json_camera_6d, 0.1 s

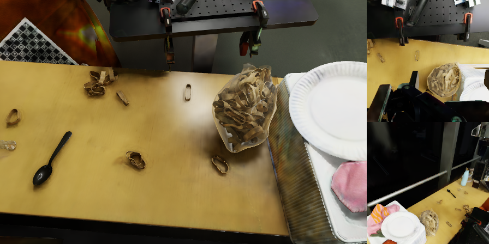R 89 -409 312, 2 40 92, 100 -8 2, 88. Camera 596, 1 -46 -89
{"arm": {"position": [0.089, -0.409, 0.312], "rotation": [-0.083, -0.912, 0.401, 0.996, -0.084, 0.016], "gripper": 0.088}}

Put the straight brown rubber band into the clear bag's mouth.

{"arm": {"position": [0.087, -0.395, 0.316], "rotation": [-0.095, -0.921, 0.378, 0.995, -0.104, -0.004], "gripper": 0.088}}
